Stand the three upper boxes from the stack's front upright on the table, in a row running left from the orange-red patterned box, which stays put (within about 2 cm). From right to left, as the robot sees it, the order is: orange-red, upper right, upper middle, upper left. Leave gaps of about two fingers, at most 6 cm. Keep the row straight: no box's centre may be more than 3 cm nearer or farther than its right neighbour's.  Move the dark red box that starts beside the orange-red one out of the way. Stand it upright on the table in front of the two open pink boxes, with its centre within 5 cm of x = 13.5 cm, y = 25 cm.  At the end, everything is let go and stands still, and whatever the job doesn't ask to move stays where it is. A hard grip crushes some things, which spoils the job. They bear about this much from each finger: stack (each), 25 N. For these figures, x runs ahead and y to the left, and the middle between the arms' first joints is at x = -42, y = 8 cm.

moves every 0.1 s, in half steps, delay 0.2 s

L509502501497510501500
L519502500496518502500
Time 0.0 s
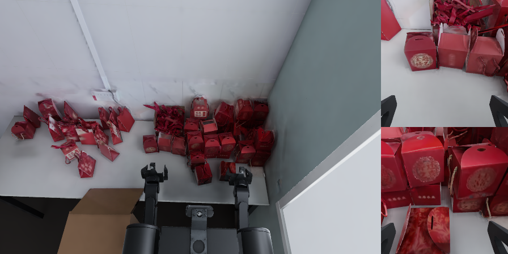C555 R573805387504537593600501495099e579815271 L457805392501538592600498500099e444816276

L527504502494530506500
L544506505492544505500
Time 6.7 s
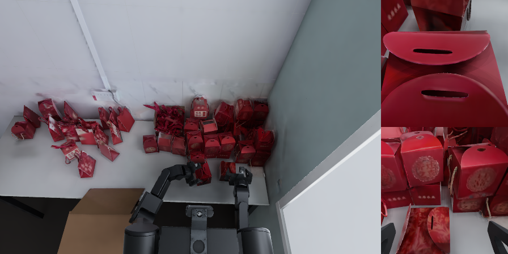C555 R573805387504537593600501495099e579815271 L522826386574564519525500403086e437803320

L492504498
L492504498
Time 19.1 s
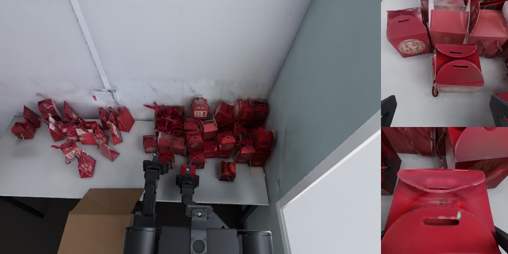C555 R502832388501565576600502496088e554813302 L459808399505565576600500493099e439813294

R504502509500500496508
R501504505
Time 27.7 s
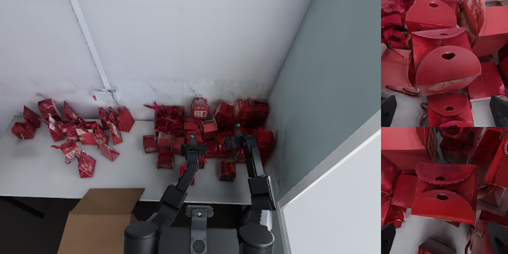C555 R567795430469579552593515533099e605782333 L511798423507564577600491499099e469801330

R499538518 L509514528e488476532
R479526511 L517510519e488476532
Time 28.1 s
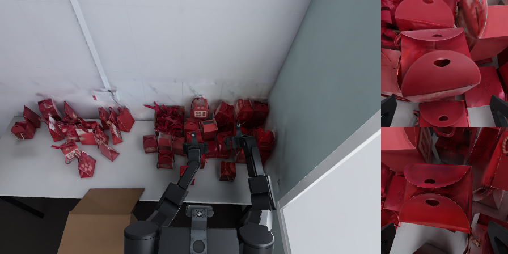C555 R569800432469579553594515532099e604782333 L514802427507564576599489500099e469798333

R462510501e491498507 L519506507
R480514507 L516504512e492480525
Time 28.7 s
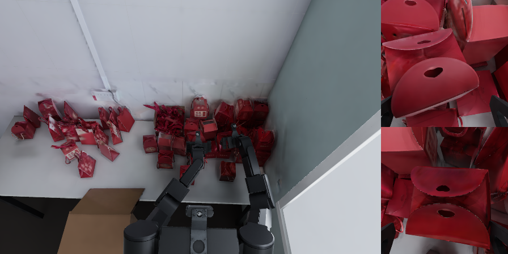C555 R564803434469579553594515532099e603782335 L519804431507563578600491499099e469794338

R479520508498506492500 L492512521497492505500e503474527
R479518508501506491500 L498506522499492506500e506470529
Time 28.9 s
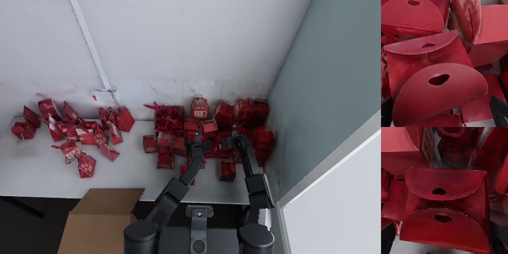C555 R564804435472579554594513531099e602782335 L518806433505564577600492500099e469793340

R480518509502508489500 L501506522501494510500
R488516509500508488500 L489510514499490509500
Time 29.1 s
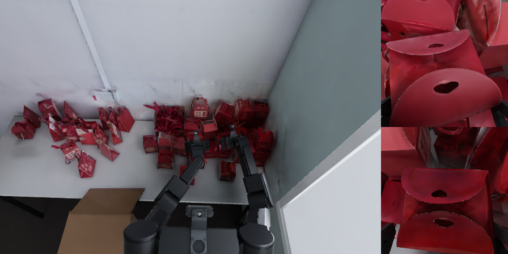C555 R563806435476580555596509528099e601782336 L516808435501564577600493504099e469791341

R491514507501508487500 L491508507498490508500
R491508507501504494495 L501498505498496503495e501482517
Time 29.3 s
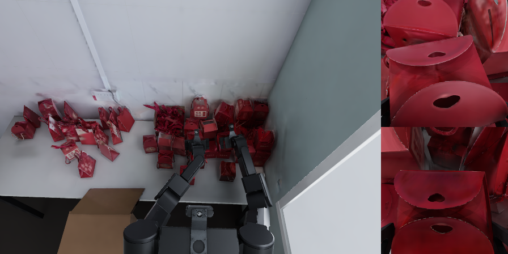C555 R564807436482581557597504524099e599782337 L515809437496564577600497508099e470789343

R485504502500498500495 L506494506499500502495e498484515
R487504502499500502492 L501488505503502502492
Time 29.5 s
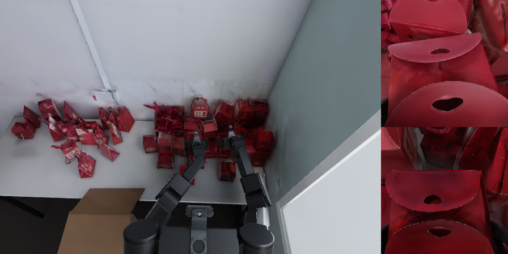C555 R564808437488581558598499521098e598782337 L514810437492565576599499511099e471788344

R487504502499500502492 L492494505502498501492
R486504501499498502492 L492496505500498500492
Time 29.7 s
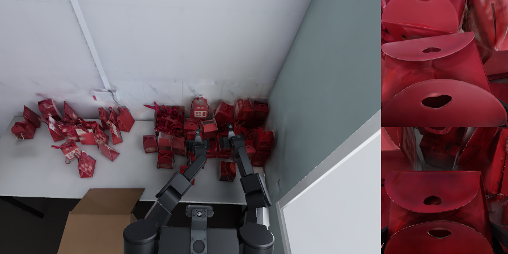C555 R564808437488581558598499521093e598782337 L516810437493565576600499510094e471787345

R486504501499498502492 L495496504500500500492
R487504502499500502495 L495496504500500500495
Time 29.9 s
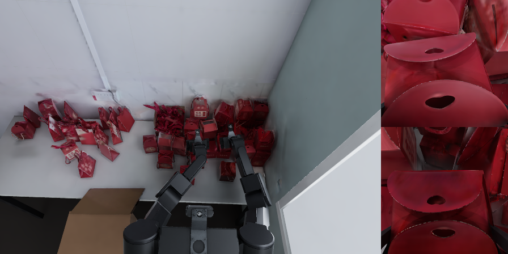C555 R564808437488581558598499521088e598782337 L516810437493565576599499510090e471787345

R493504500499500502495 L492496505502498501495
R496484495499500502506 L497478501502498501506
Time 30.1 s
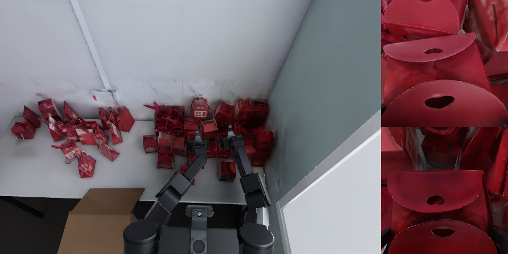C555 R563808437488581558598499521087e598782337 L516810437493565576599499510089e471787345

R501464491 L501462494
R498444476509500501500 L516444481
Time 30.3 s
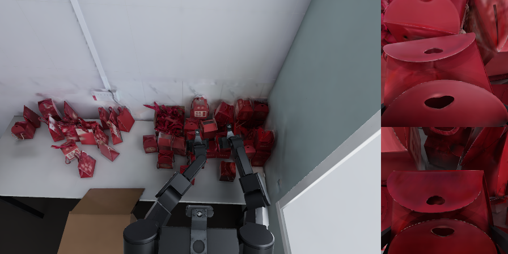C555 R562808437488581557598500522087e597782337 L515810437492565576599500511089e471787345

R499428467520498502500 L532430470507504497500
R500440461521496503500 L541436471507506497500e495482516
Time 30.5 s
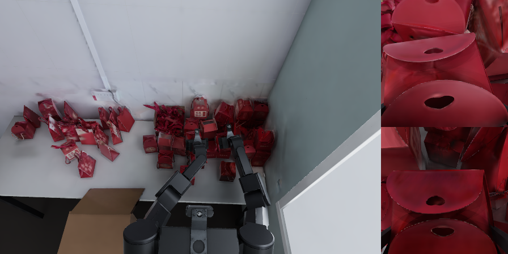C555 R562806435488582556598500521087e597783337 L514808436489566574599502513089e470786346

R514466462515500502500 L536448475507504497500e494480518
R514482476509502501500 L521466489505504499500
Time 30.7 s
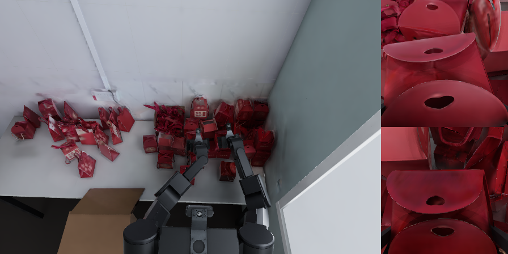C555 R559799433485578561597501523087e599784335 L516803432490566574599501513089e470785347

R509484489507500500500 L510482494
R510488494 L508492495
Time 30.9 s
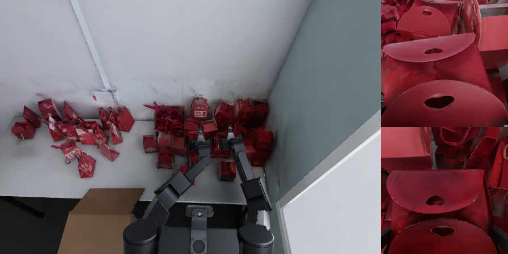C555 R560798430485576564597501522087e600786332 L519799431490565575599501512089e470784348

R512492495 L507492497
R514494497 L509492496
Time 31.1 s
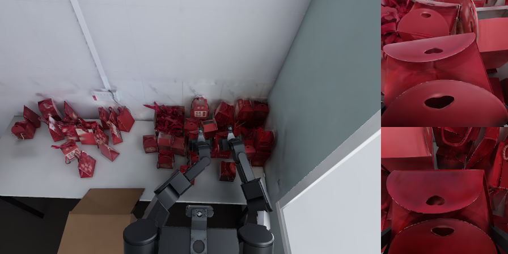C555 R560797429484575564597501523087e600786332 L519798431490565575599501512089e469783348

R515494495 L508492495
R512496495 L507494497
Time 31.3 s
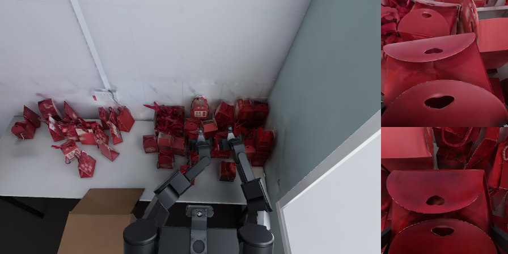C555 R560797429484575565597501523087e600786332 L519798431490565575599501512089e469783348

R505496499 L504498498
hold
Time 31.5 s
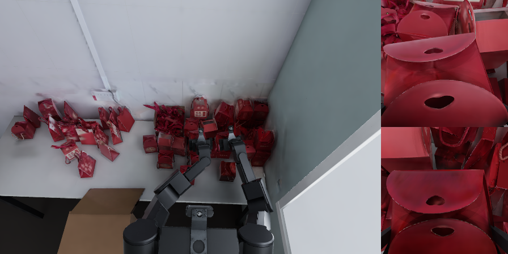C555 R561796429485574565598501522087e601786331 L519797430491565576599500511089e469783348

hold
hold
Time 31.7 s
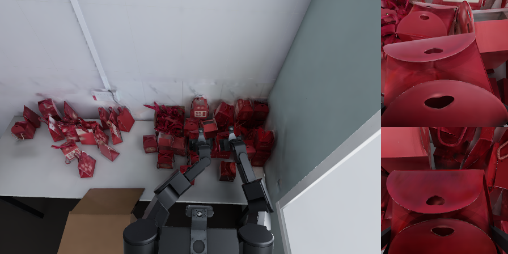C555 R561796429485574565598500522087e601786331 L519797430491564576599500511089e469783348

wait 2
L484504484500504500500
L467504469500506500500
R484500484 L431506448502510501500
R467500469503500499500 L415512428500514500500
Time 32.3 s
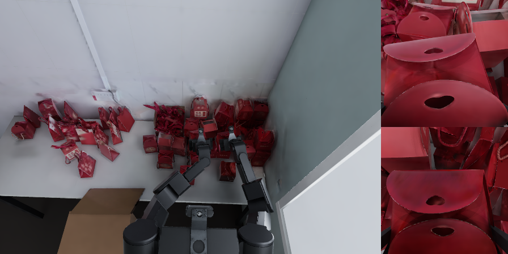C555 R561796429485574565598500522087e601786331 L518796429493564576600499510089e466784348

R432504441503496502500 L405506418503516499500
R410506424505496503500 L407498414503516499500
